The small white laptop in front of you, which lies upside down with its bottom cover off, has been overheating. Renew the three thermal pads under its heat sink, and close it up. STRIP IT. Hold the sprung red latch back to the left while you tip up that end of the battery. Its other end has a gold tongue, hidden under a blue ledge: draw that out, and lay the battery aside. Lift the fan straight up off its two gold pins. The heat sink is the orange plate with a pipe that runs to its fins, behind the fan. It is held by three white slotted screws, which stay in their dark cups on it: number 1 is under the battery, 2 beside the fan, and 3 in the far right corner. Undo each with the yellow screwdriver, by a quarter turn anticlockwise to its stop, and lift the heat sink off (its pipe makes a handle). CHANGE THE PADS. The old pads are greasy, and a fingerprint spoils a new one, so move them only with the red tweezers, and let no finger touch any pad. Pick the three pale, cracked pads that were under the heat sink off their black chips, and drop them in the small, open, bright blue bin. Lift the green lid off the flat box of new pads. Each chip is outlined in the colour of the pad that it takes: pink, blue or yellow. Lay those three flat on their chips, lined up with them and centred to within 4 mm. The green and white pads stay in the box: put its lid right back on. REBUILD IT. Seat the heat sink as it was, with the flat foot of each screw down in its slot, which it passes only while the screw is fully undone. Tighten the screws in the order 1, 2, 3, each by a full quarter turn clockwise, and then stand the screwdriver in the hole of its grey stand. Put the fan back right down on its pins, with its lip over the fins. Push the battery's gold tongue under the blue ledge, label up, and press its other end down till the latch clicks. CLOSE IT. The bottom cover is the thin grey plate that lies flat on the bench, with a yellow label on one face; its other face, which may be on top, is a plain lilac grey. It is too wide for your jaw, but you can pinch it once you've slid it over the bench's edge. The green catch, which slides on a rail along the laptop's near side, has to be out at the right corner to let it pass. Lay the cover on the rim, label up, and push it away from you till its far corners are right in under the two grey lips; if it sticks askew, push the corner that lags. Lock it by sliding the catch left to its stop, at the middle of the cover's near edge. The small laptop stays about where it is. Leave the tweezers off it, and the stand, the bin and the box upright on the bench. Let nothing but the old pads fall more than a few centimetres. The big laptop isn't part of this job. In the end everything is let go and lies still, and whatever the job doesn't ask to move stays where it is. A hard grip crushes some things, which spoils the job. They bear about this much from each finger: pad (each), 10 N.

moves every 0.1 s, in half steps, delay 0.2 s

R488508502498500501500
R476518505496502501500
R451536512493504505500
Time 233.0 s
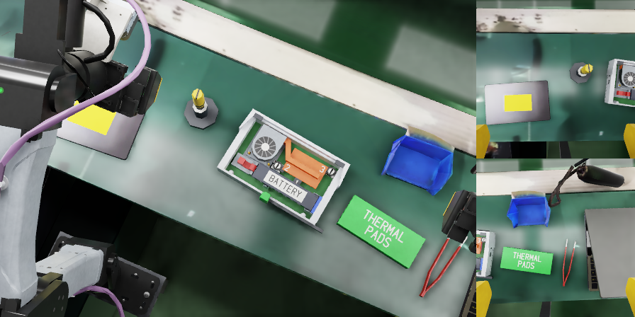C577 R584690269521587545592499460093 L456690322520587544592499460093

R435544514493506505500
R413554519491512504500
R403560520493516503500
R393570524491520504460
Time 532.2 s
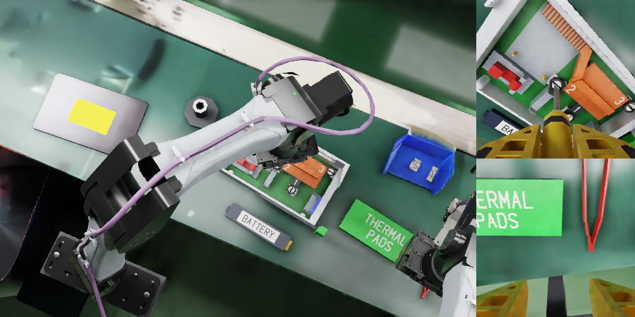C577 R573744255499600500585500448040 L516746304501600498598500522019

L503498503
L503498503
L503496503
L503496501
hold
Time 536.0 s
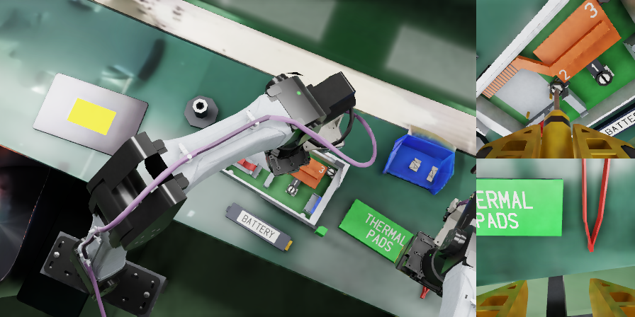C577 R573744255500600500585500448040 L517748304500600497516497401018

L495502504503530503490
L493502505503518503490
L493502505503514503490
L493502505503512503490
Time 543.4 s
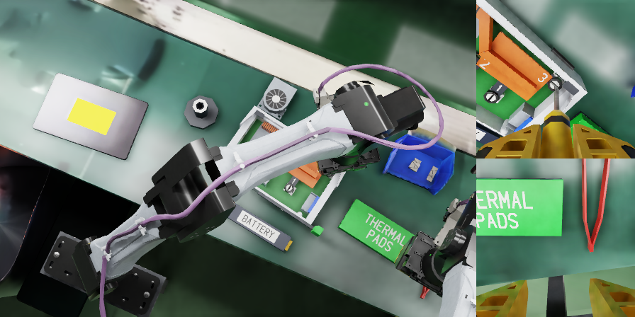C577 R573744255500600500585500448040 L540746301502600499598498518019

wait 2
L500502500501498502490
L500506500
L500508500499498503490
L498512501
L498516501498498505490
L498520501498498505490
L498518501
L498518501
L498518501498498505490
L498518501
L498518501
L498518501
L498516501
L499512503
L499508503
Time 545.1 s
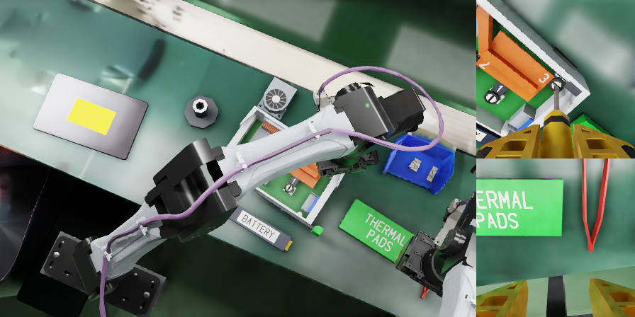C577 R573744255500600500585500448040 L540747300501600498599500517019

L499508503
L499508503
L498508501
L498506501
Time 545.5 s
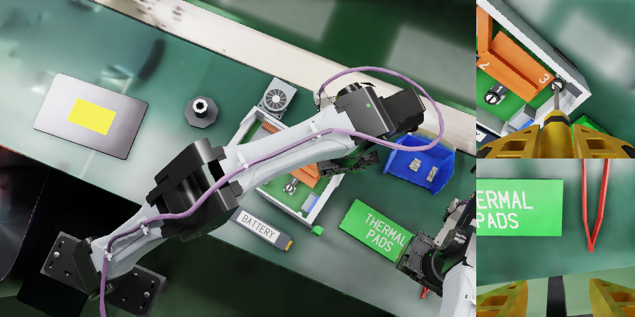C577 R573744255500600500585500448040 L540747300500600498599500517019

L498506501
L498506501
L500506500
L500506500
L500506500
L500484500
L500462500500500500490
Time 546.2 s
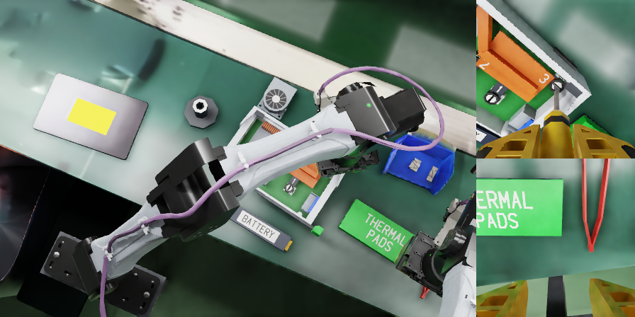C577 R573744255500600500585500448040 L540747300500600498599500517019

L500462500
L497464499
L492464497
L492466497
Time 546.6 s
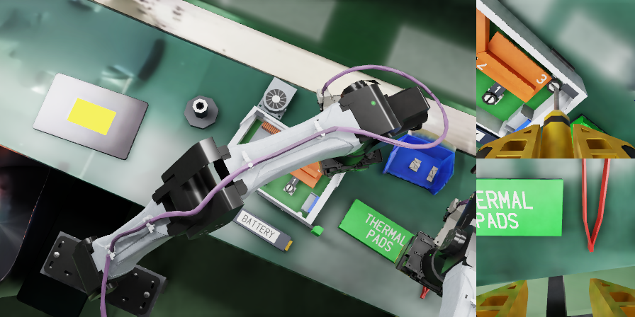C577 R573744255500600500585500448040 L541747301499600497598502517019

L493466498
L495466498
L497470499504500494490
L500474500505500492490
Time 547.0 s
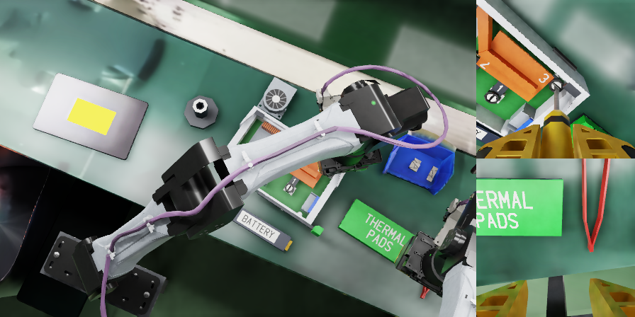C577 R573744255500600500585500448040 L540747301498600497598503517019

L501480502506500489490
L501484504508498488490
L505482507508498488490
L507482508508498488490
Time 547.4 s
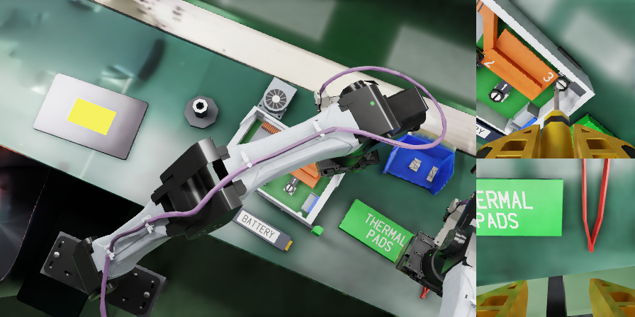C577 R573744255500600500585500448040 L539747300498600497598503517019

L509480507506498489490
L509482507506500489490
L509482507506500489490
L509480507506500489490
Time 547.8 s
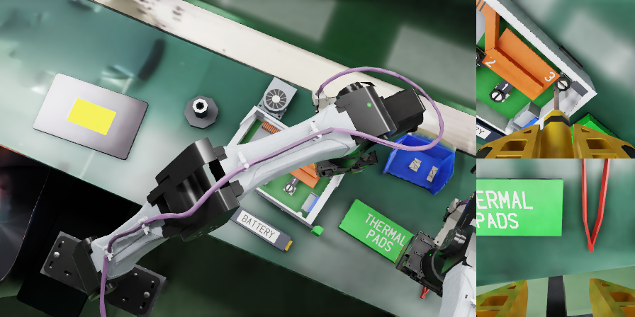C577 R573744255500600500585500448040 L539747300498600497598502518019

L509482507507500491490
L509482507506500493490
L504488505
L500496504
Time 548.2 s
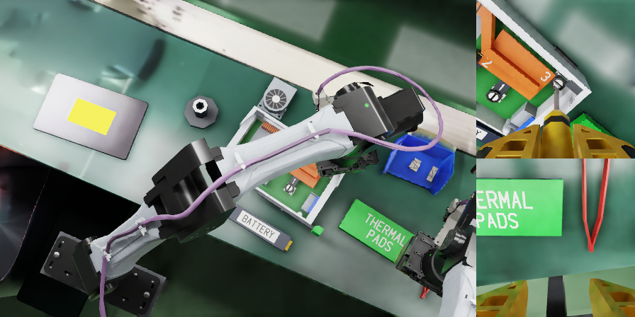C577 R573744255500600500585500448040 L540745301502600499598498518019

L499498503
hold
hold
hold
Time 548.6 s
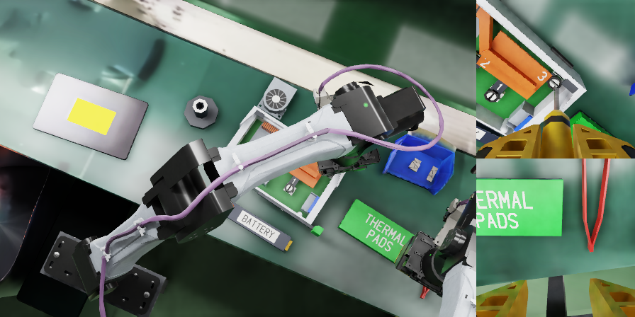C577 R573744255500600500585500448040 L540745301503600500598497518019

hold
hold
L500502500
L499504498
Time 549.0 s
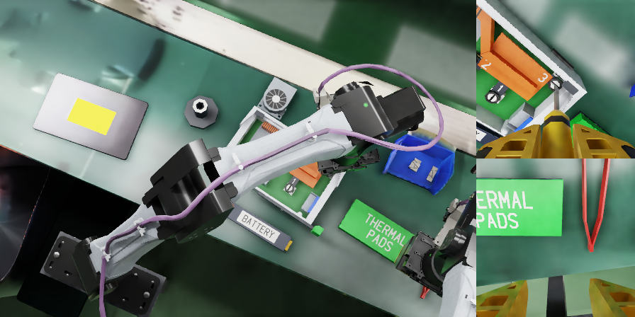C577 R573744255500600500585500448040 L540745301503600500598497518019

L499508498498500501490
L499512498
L497516499497500503490
L497518499
L497522497496500506490
L497524497496500506490
L497524497496500506490
L497524497496500506490
L497524497496500506490
L497524497496500506490
L497524497496500506490
L497524497496500506490
L497524497496500506490
L497520497496500506490
L497512499
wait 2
